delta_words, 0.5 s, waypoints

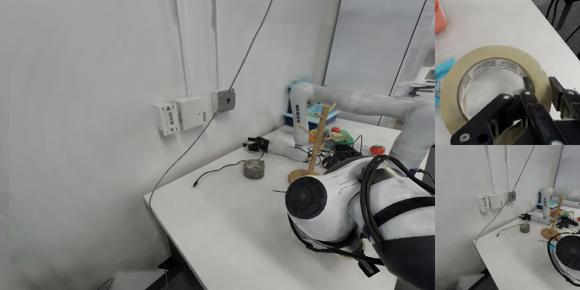R 335 470 276, 61 77 20, 22 8 -97, 24. Camera 534, -2 46 89, 100 5 0

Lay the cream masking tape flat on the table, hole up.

R left 7 down 18 near 17 tipnear 3 cw 1 tipright 6 close 24
